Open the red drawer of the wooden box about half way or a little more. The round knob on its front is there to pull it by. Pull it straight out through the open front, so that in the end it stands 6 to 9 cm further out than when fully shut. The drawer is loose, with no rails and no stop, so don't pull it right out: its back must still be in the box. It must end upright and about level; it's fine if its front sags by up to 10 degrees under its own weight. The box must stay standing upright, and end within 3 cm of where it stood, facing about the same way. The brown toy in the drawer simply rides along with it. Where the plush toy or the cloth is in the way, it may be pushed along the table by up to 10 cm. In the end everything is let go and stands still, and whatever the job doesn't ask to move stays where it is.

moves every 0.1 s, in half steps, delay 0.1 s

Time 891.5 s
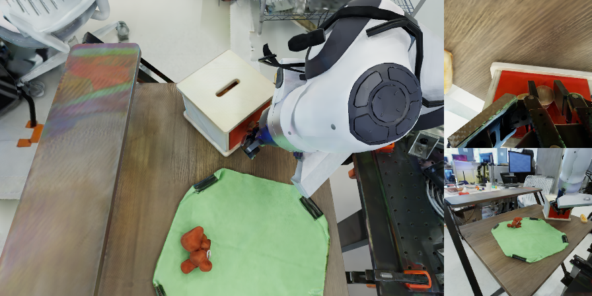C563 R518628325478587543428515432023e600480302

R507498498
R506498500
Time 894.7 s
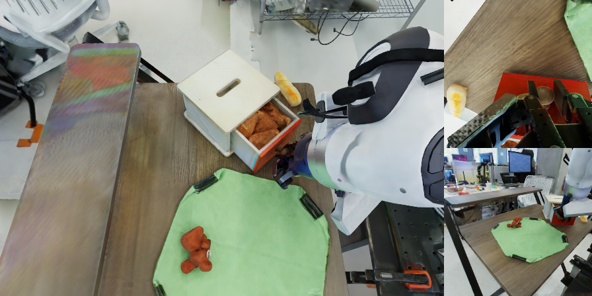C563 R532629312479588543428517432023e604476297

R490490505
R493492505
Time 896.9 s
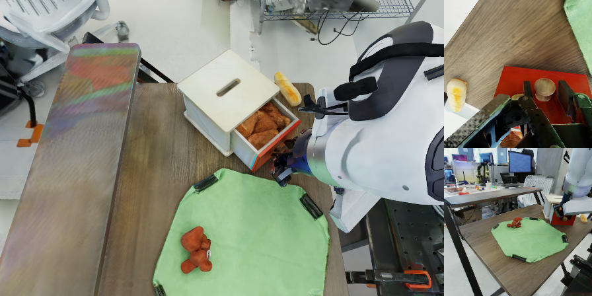C563 R530628313478587544428516432037e604475297

R502492491500500500540
R505482486499500499537
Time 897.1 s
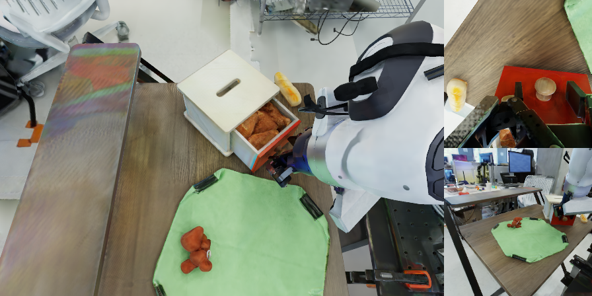C563 R530628313478587544428516432051e604475297

R510458474499500499528
R518434462499500499519
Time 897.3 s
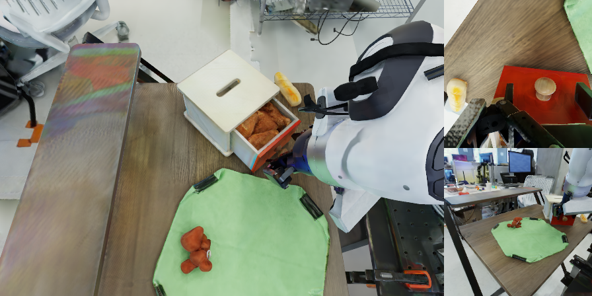C563 R530627313478587544428516433073e605475297

R527412452499498499510
R537398450
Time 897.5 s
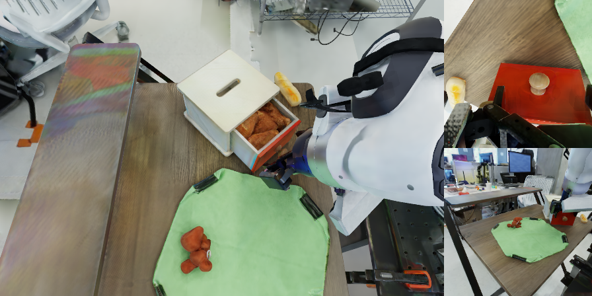C563 R530624310478587543427514433087e607473296

R542406457
R543418466504498496500
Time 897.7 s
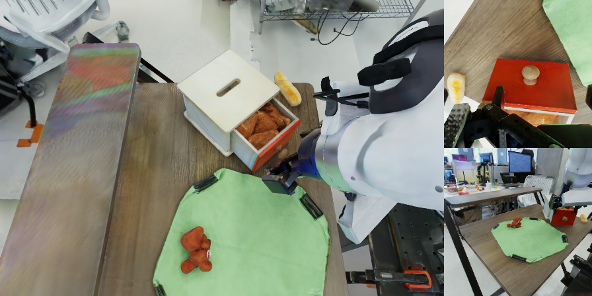C563 R530620308477588542427513433088e610470294

R539446481504498496500
R533468490504498496500
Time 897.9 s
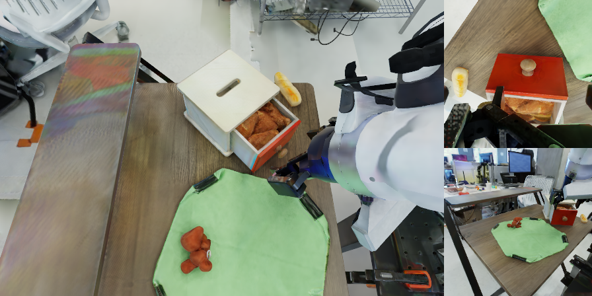C563 R531612304476587543427513433088e617466292

R528484496503498494500
R524494497503498494500
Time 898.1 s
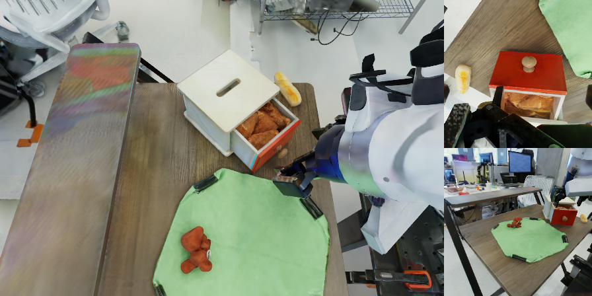C563 R532610304476587543427513433088e619465292

R520494496501498493500
R517494496503498494500
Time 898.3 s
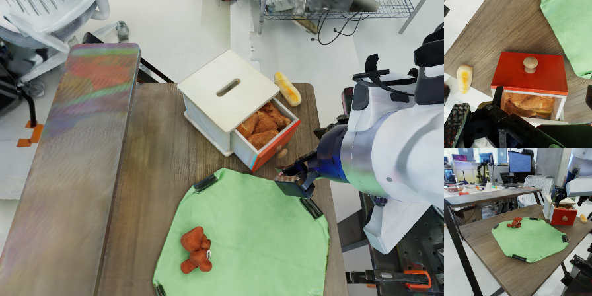C563 R533610304476587543427513433088e620465292

R514492496
R511492497
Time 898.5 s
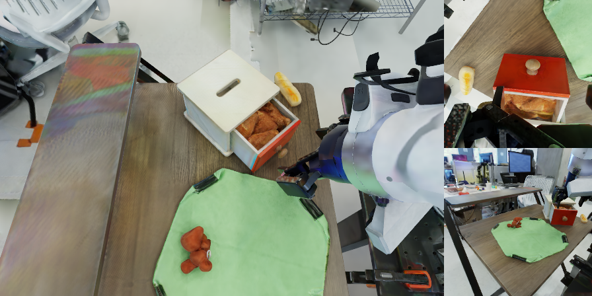C563 R534610304477587543428515433088e620465291

R507494498
R503496500
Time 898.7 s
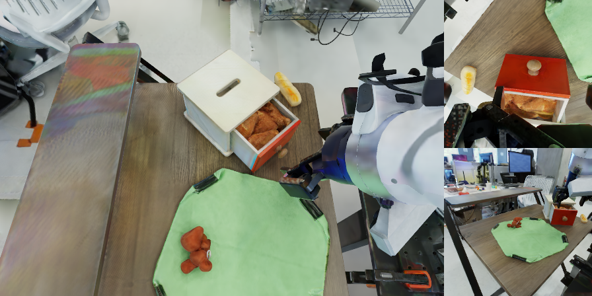C563 R535610303478587544428515433088e621464291

hold
hold
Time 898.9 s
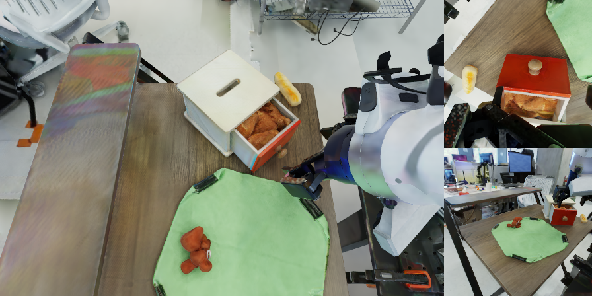C563 R535609303478587544428516432088e622464291

hold
hold
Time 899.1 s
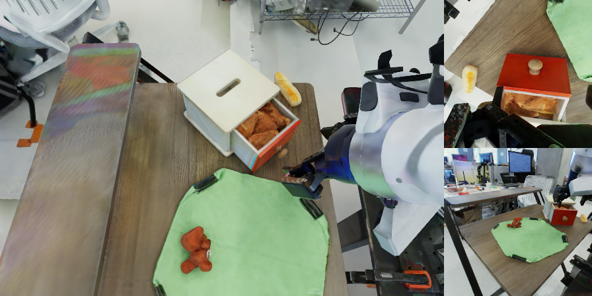C563 R535609303478587544428516432088e622464291

hold
hold
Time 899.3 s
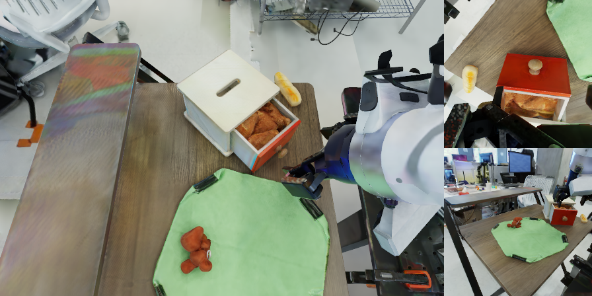C563 R535609303478587544428516432088e622464291

hold
hold
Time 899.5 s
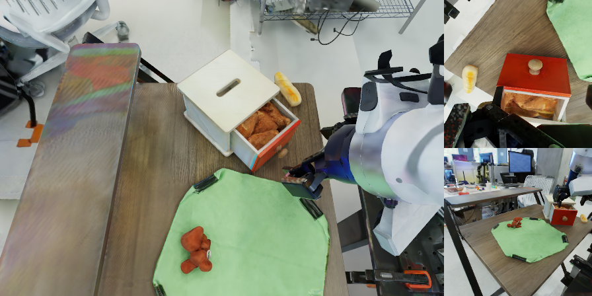C563 R535609303478587544428516432088e622464291

hold
hold
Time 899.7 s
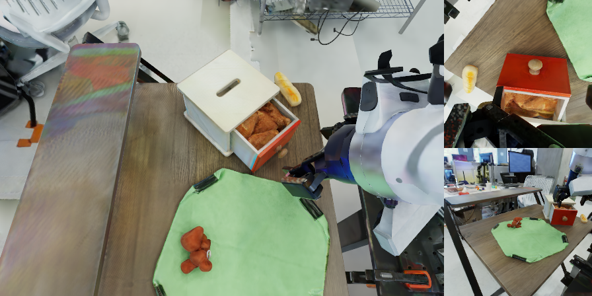C563 R535609303478587544428516432088e622464291

hold
hold
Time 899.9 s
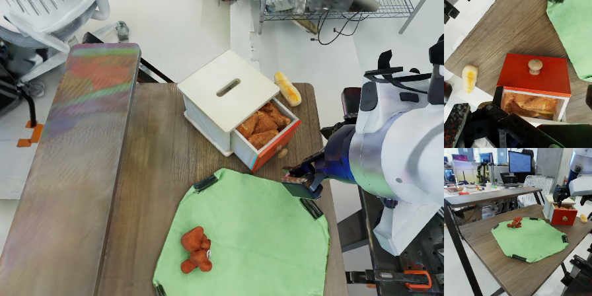C563 R535609303478587544428516432088e622464291

hold
hold
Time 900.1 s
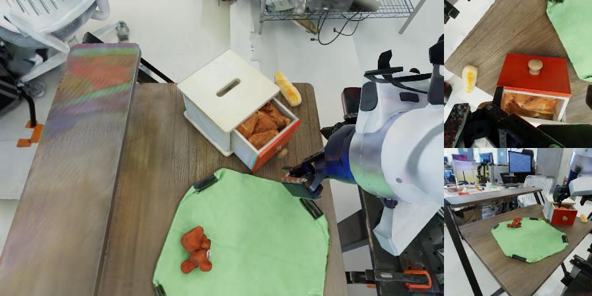C563 R535609303478587544428516432088e622464291

hold
hold
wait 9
done
